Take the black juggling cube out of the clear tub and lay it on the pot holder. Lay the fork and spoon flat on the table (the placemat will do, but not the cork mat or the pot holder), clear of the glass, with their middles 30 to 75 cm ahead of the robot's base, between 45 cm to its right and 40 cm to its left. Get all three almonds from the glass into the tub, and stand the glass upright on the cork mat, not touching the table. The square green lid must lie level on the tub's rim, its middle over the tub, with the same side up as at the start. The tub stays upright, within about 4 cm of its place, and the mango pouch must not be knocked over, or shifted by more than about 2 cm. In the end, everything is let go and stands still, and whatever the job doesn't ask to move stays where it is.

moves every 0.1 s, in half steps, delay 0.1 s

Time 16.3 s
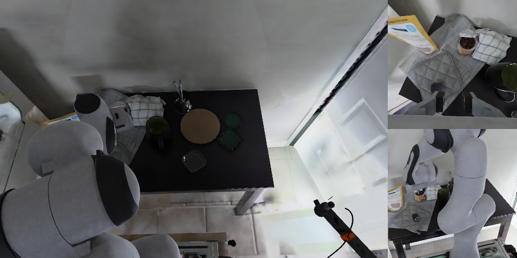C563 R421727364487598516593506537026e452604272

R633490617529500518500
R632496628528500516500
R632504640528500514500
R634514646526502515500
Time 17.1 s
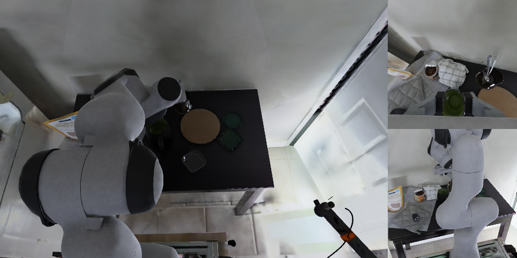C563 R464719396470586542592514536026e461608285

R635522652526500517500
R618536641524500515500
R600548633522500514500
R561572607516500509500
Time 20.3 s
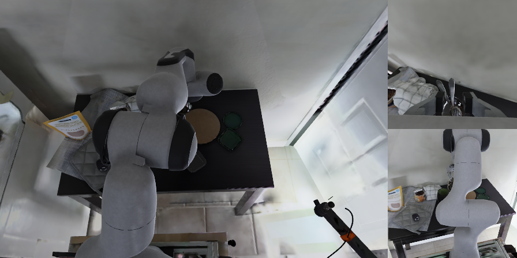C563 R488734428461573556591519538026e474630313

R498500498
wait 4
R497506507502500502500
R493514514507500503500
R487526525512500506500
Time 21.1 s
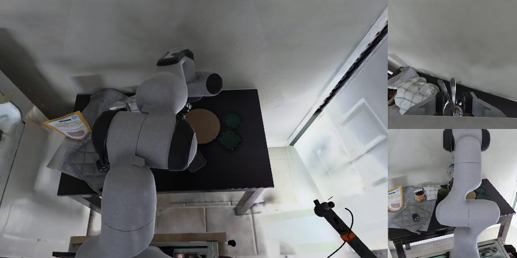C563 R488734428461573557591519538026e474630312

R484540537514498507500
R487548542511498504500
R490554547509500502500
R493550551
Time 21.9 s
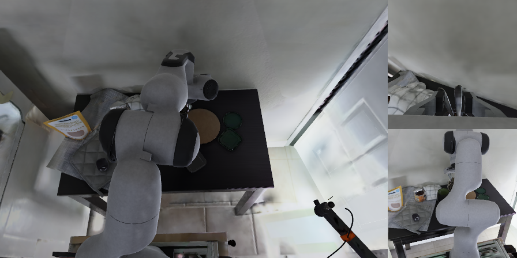C563 R483739433457567561589521540026e475635316

R503528532
R502524528
R504522526
R503522524
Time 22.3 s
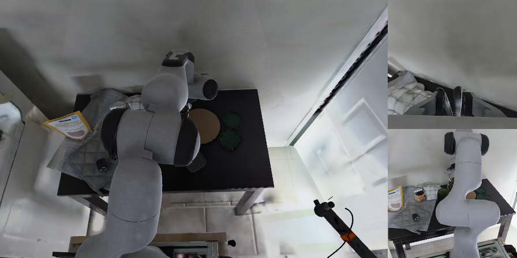C563 R482740434457567561589521540026e476637317

R503522524
R503522524502502498495
R503520522502500498495
R502516516502500498495
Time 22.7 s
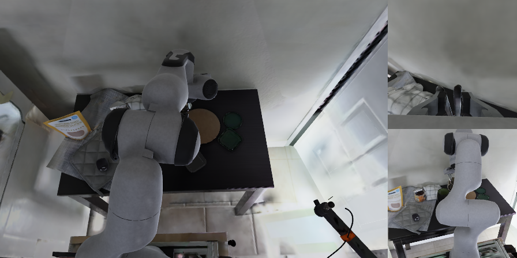C563 R483742435458567561590521539019e476638318

R500508510502500498495
R501500504500500498495
R500494500500500500495
R502490498500500500495
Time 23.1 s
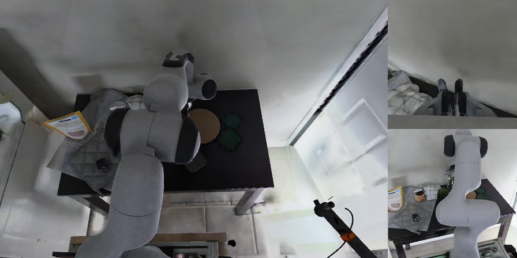C563 R483744437458567562590520539008e476641320

R501492496498500500496
R501494494
R501494494
R498494492
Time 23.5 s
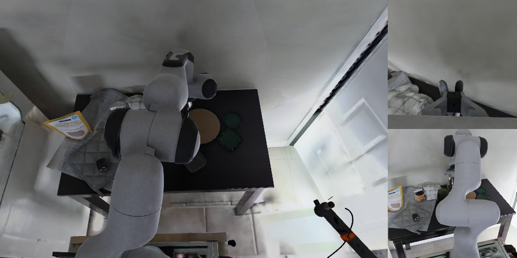C563 R483744438459567562590519539000e476641320

R498494492498500500508
R498494492
R498494492
R498496492
R498496492
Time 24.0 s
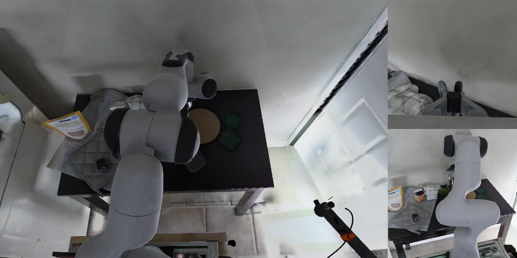C563 R483743438459567562590519539000e475641320

R498498492
R499500494
hold
hold
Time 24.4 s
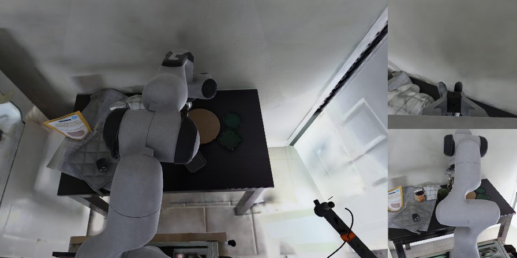C563 R483743437459567562590520539000e475640319

hold
hold
hold
R500500500500500500490
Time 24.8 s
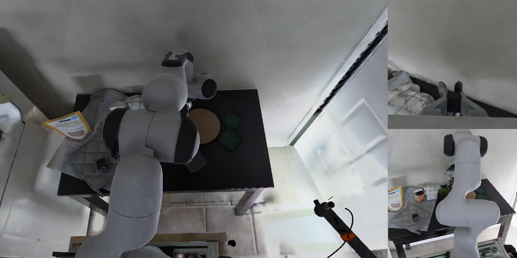C563 R483743437459567561590520539000e475640319

R502498500
R503496497
R505492493
R506488490
R508484488
R509482486
R509482486
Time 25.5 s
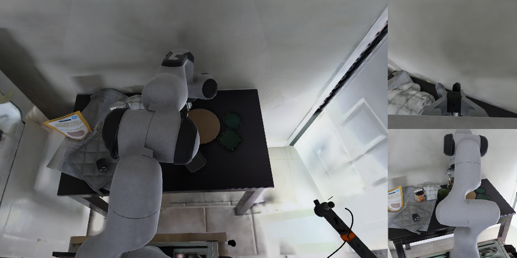C563 R484742436459567561590519539000e475639319

R511482483500498502514
R512480481500498502507
R514478478500500502516
R517476476500500502506
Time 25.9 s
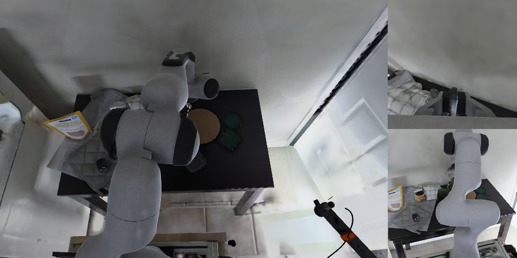C563 R485740434459568561590519539008e475636317

R515476476500500502518
R514476478502500502506
R511482483502500502507
R508486488
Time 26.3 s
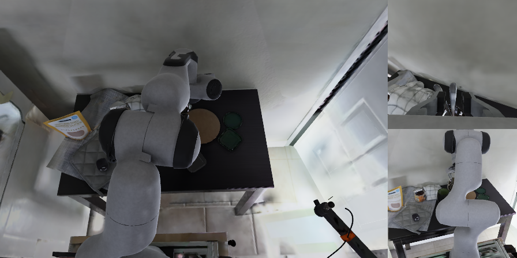C563 R487737431459567561590520539023e476633315

R504492491
R503494495
R503496497
R504496499
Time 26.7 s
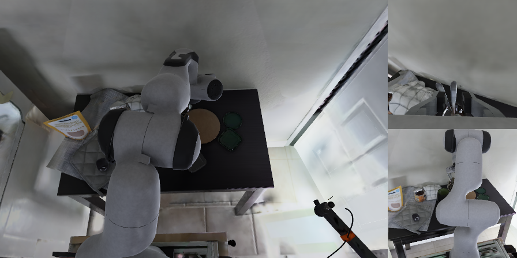C563 R487736430459568561590520539024e476632314

R504496499
R502496500
hold
hold
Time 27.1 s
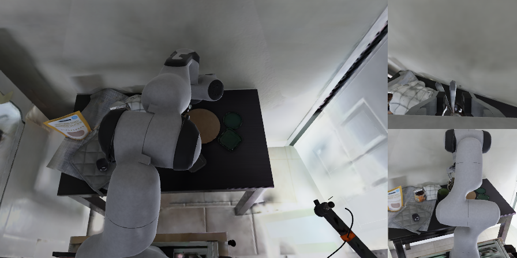C563 R488736430458567561590520539024e476632314

hold
hold
hold
hold
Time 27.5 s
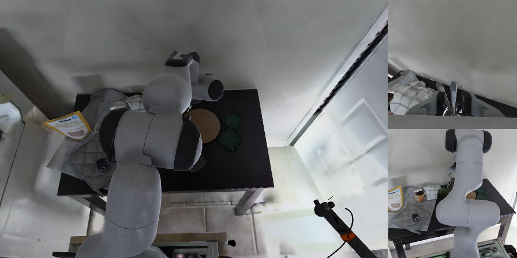C563 R487735430458567561590520539024e477632313

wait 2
R500500508500502498500
R497500515498504498500
R492500528498508498500
R489498543497512497500
R487504550495512497500
